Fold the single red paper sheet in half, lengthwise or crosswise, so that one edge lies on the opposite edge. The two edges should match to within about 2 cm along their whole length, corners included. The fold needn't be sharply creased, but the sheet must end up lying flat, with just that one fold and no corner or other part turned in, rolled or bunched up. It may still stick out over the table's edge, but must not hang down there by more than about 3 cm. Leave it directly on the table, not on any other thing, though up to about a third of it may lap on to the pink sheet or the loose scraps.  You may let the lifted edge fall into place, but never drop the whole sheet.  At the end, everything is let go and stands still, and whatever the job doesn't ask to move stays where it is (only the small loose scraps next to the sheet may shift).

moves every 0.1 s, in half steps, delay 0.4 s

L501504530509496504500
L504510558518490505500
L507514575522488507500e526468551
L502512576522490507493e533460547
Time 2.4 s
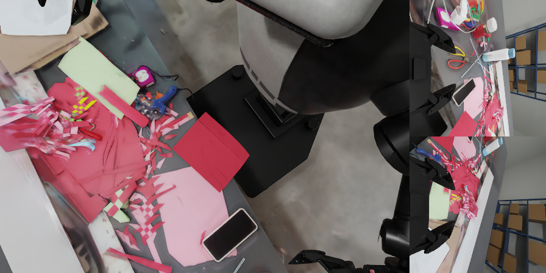C580 R402673354455557432416499555092e505668381 L552709186420557482478500598093e622656282

L505518581524492504493
L502514579523490506494
L499514577523488509494e533452537
L500518578523490509500e541444525
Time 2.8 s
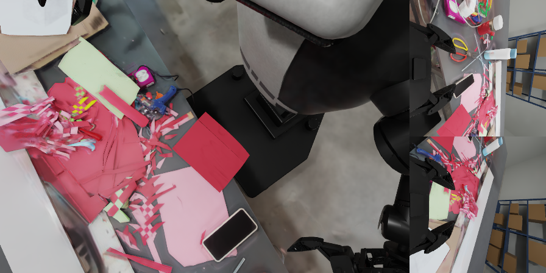C580 R402673354455557432416499555092e505668381 L552710197418555483472488595092e624652289

L501520580523492506500
L499518579523492506495
L495516579523490506500e526452518
L495518579523490506500e527454514
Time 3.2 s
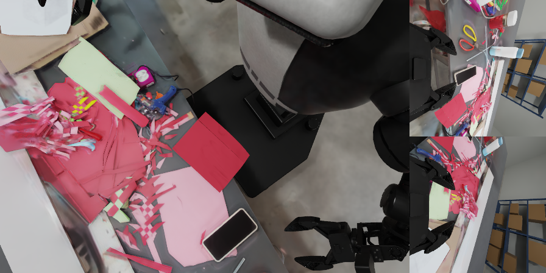C580 R402673354455557432416499555092e505668381 L552713211417553485466471589085e629645297

L491520581524492507495
L490520578524490507500
L490522575524488507500e513468509
L490522578523490506495e515470506
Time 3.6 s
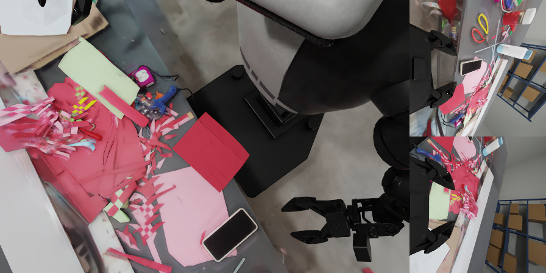C580 R402673354455557432416499555092e505668381 L551716226415551487461456581081e634636301

L489524580523492506500
L488522579523490509500
L484522574523488509495e504488505
L485524575524488507500e506490499
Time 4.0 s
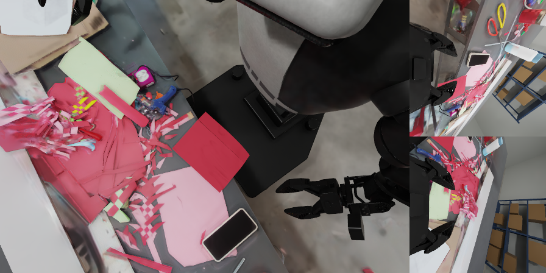C580 R402673354455557432416499555092e505668381 L549719240413548489458442570077e636630304

L483524578524490507500
L482524577524490507495
L478522572524490507500e496504502
L476524571522490507500e498508496
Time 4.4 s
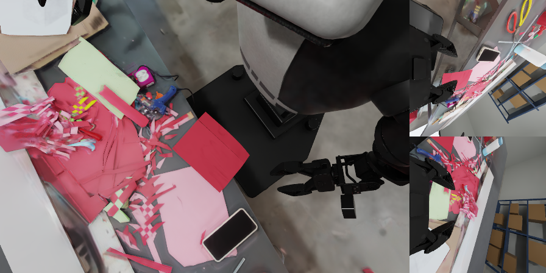C580 R402673354455557432416499555092e505668381 L546723254411545489457430557072e636627306

L473524571523490509495
L472526573526490508500
L473522564523490509500e492518497
L472522563523488509495e493520493
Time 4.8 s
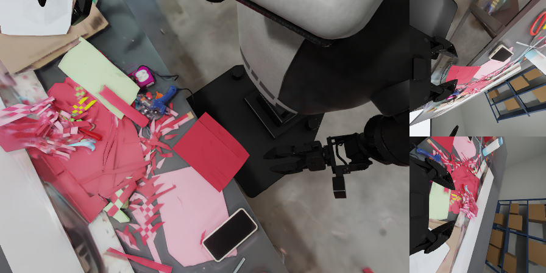C580 R402673354455557432416499555092e505668381 L543727268410542489457420541068e635627308

L471524567528488509500
L478518553523492506500
L479516541520490506495e493520488
L480516537522488507500e495524482
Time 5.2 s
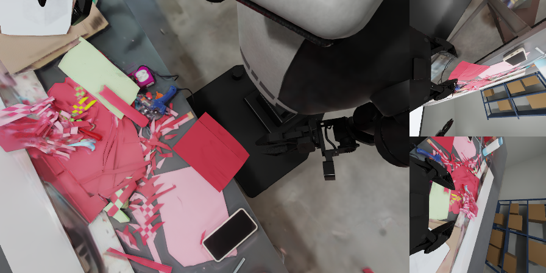C580 R402673354455557432416499555092e505668381 L538732281409539488460412524064e633630308

L481516545522494507500
L485510533520492506495
L487510523518492505500
L487508520515492506500e500520476
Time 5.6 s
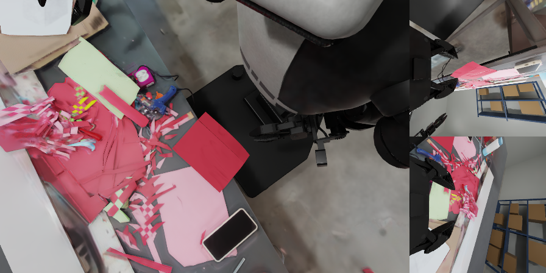C580 R402673354455557432416499555092e505668381 L533735290408536486463407506059e631634308

L490506515513494506500e506520466
L493504522509500504500
L494504515511496502500
L493504510514494505500e500514478
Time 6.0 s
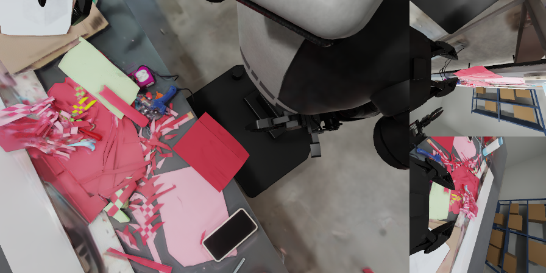C580 R402673354455557432416499555092e505668381 L531738296407534485467406491055e629637307

L492504512515494506500e501518470
L493504514513496506500
L494502513511496505500
L497502508506498502500e501508484
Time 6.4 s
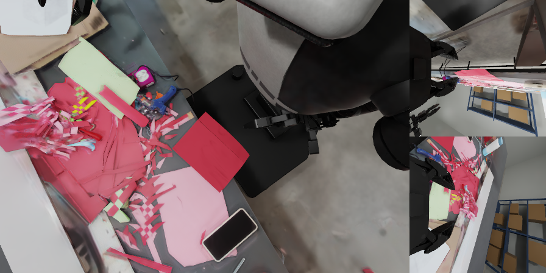C580 R402673354455557432416499555092e505668381 L529739298407532483471406480054e629641303

Le504506483
L499500504
hold
hold
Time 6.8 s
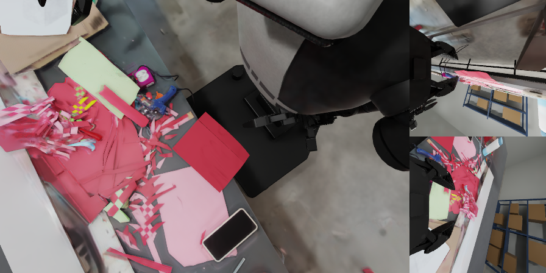C580 R402673354455557432416499555092e505668381 L529739300406531483474407473054e629643300

hold
L489506488492500509492
L480512477482500516492
L470512473477500520492
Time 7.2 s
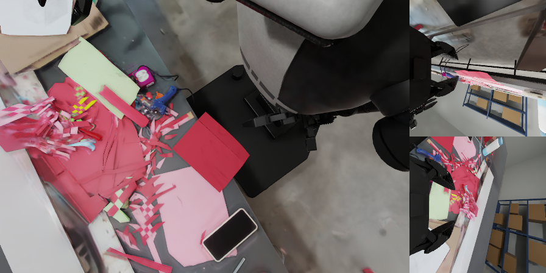C580 R402673354455557432416499555092e505668381 L528739300406530484475407473054e629644298

L468510473477500520495e447556471
L464508478479500520495e444556469
L459504489478504521500
L457504488488500511495
L453504487
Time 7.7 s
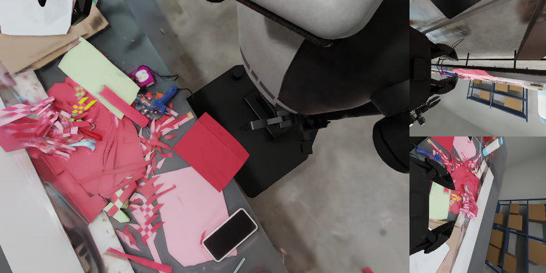C580 R402673354455557432416499555092e505668381 L525740296403517480486402485046e622651297

L461498490499500502495e487514477
L466494494e487516472
L481496504499504502460
L494498505502502501461
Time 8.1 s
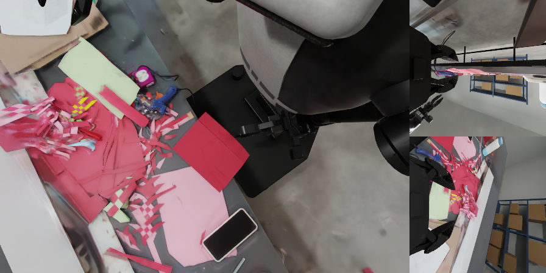C580 R402673354455557432416499555092e505668381 L517742292402505479496400496042e612659293

L499500502500500500471
L499498502500500500491
L500498500500500500492
L499498502500500500492
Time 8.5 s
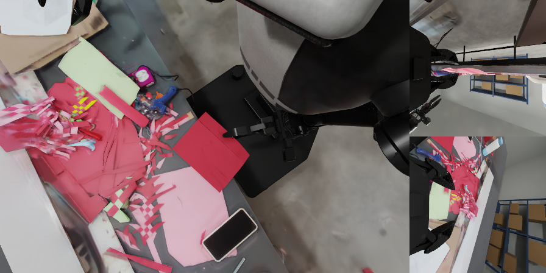C580 R402673354455557432416499555092e505668381 L512741291402504479496400497019e610661290

L502500501500500500492
L503490502512500489492
L504480505525500478492
L505466506528500476492
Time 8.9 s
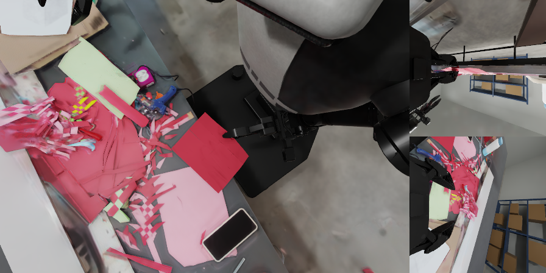C580 R402673354455557432416499555092e505668381 L512741291402504479496400497009e612660289

L502464504528500476492
L502464501528500476492e560460468
L502466497528500476492e550464466
L499466502528500476492
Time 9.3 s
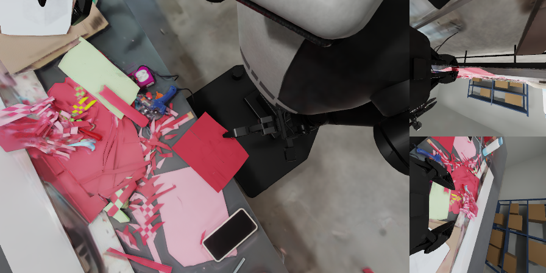C580 R402673354455557432416499555092e505668381 L512740291404518480485402486009e619656288

L497468501530500477492
L496470495527498477492
L497472491526500476492
L494472491528498476492
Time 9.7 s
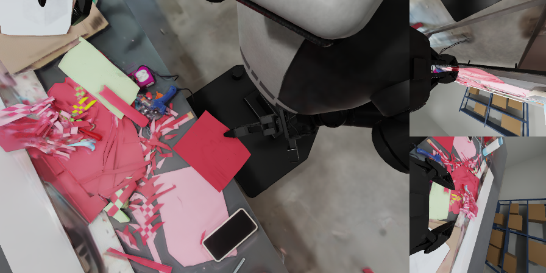C580 R402673354455557432416499555092e505668381 L513736292409540487466412466009e630649283

L493472486526498476492
L490474486526498476492
L490476486528498476492
L487476484527498477492
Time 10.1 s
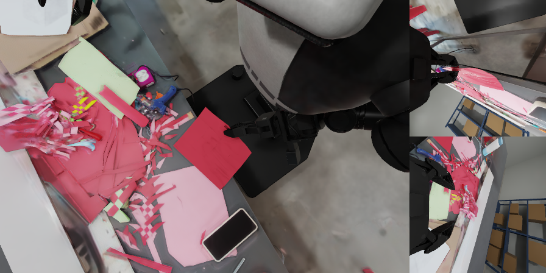C580 R402673354455557432416499555092e505668381 L513731293419558497451430449009e635644281

L484476482526498476492
L482478480526498476492
L477476480527498477492
L477478477527498477492
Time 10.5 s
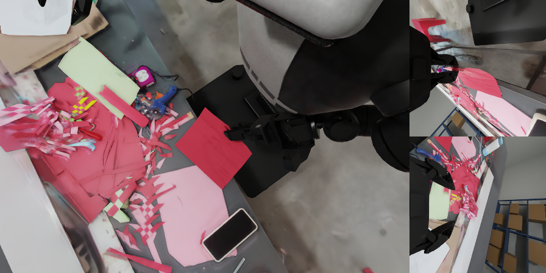C580 R402673354455557432416499555092e505668381 L513728292432573511439453436009e635645280

L474480475525498478492
L474482475525498478492
L474484475526496476492
L473490472527496475492e420550441
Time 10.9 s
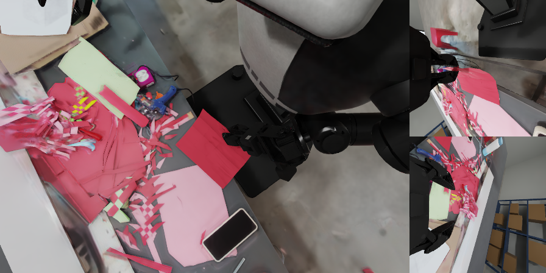C580 R402673354455557432416499555092e505668381 L512725291448581528432480429009e628651280

L472492474527498477492e417542422
L473494469523502477492
L476496472522500479492
L477498477515498486492
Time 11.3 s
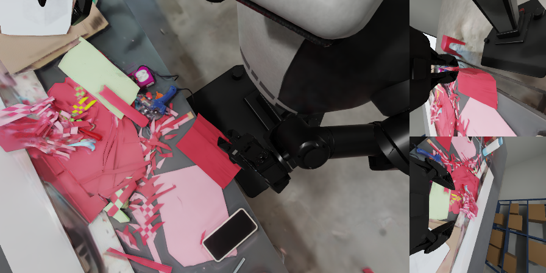C580 R402673354455557432416499555092e505668381 L509722288463582544432508427009e614661276

L482500480510498490492e463504444
L486500485510500490492e469498438
L490504479506500492492
L492504487507500493492
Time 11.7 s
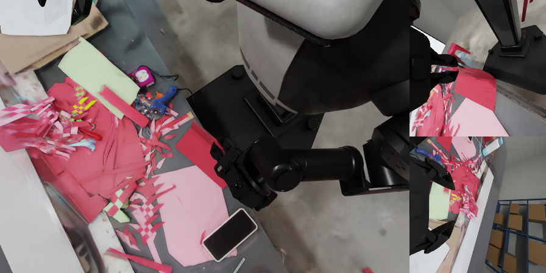C580 R402673354455557432416499555092e505668381 L506721284476578558435532431009e600668263

L492502490507500493492e478496461
L488500489507500493492e477492453
L491502484504500493492
L493502488
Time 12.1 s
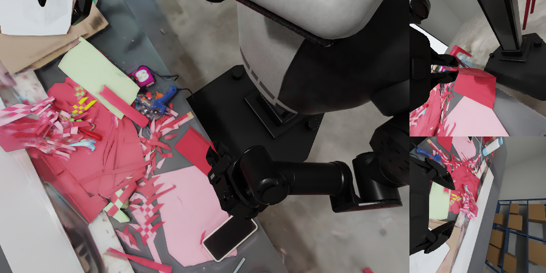C580 R402673354455557432416499555092e505668381 L503721282481575563437541433009e593668255

L498502496
hold
hold
hold
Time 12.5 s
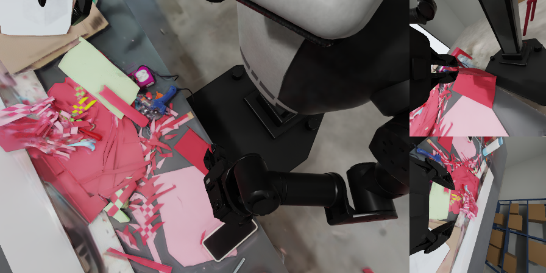C580 R402673354455557432416499555092e505668381 L502722280484572567439547435009e589667249

L489506488502500497492
L478512475506500495492
L471518471507500493492
L475524473507498493492e464490461
L480528479505498496492e473488462
L490532476499500497492
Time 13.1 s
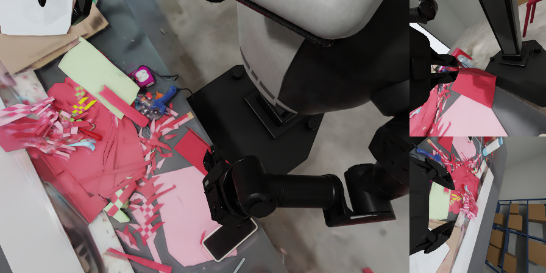C580 R402673354455557432416499555092e505668381 L501723279486571568440549436009e587667248

L493526488
L496518495
L497508501500502500518
L497504501500500500518
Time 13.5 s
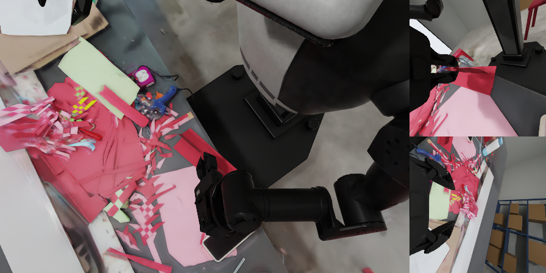C580 R402673354455557432416499555092e505668381 L496727274487569572443554438009e581666243

L497500501500500500515
L499500502500500500506
hold
hold
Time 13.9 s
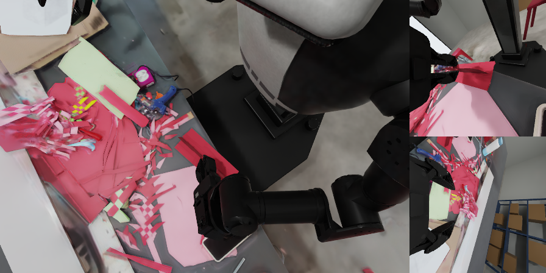C580 R402673354455557432416499555092e505668381 L496730273488569571443554438014e580666242

hold
hold
L500480478
L501460455
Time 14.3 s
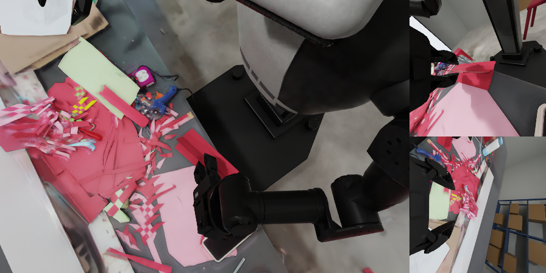C580 R402673354455557432416499555092e505668381 L496730273488569571443554438024e580666242

L516450438489500509500
L530450438480500518500
L554452445479500520500
L564450445479500520500
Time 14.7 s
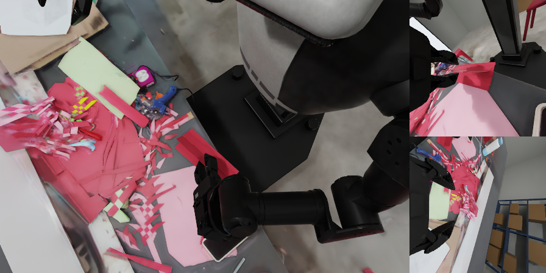C580 R402673354455557432416499555092e505668381 L496728271489568572443555439024e581665241

L555462458484500513500
L540476474490500508500
L527486485494500505500
L522490486495500504500
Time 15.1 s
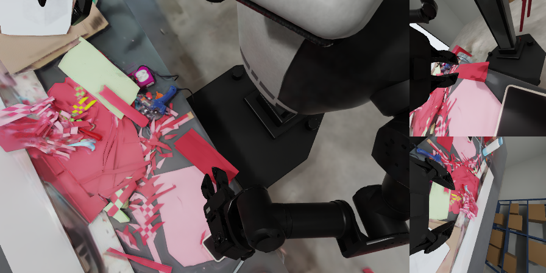C580 R402673354455557432416499555092e505668381 L503718260480575564437540433024e592661236

L518490488495500504500
L514492490
L512494493
L512494493498500503500
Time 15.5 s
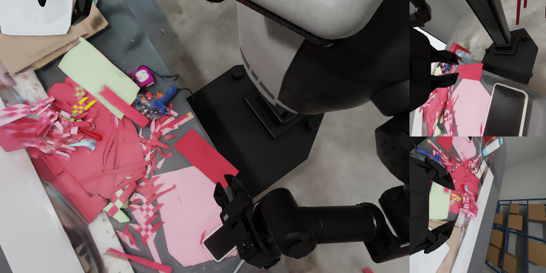C580 R402673354455557432416499555092e505668381 L510714255476578558435532431024e604658236

L512494493
L512494493496500502500
L509494494
L505496496
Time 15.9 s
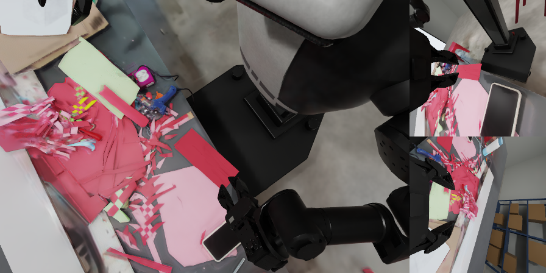C580 R402673354455557432416499555092e505668381 L512712253475578557435530430024e607656236

L502500497
hold
hold
hold
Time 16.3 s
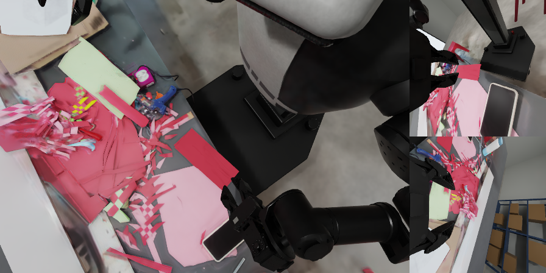C580 R402673354455557432416499555092e505668381 L514711253474579556435528430024e610655237

hold
hold
hold
hold
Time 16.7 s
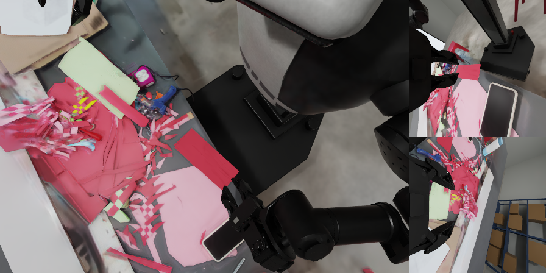C580 R402673354455557432416499555092e505668381 L514711252474579556434528430024e610655237

hold
hold
hold
hold
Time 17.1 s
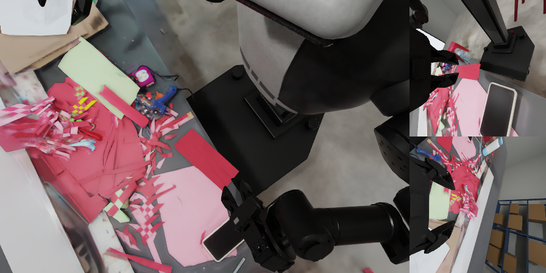C580 R402673354455557432416499555092e505668381 L514711252474579556434528430024e610655237

hold
hold
hold
hold
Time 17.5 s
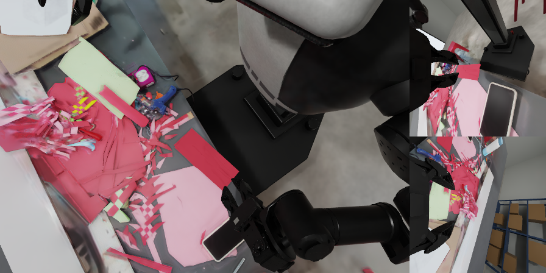C580 R402673354455557432416499555092e505668381 L514711252474579556434528430024e610655237

done
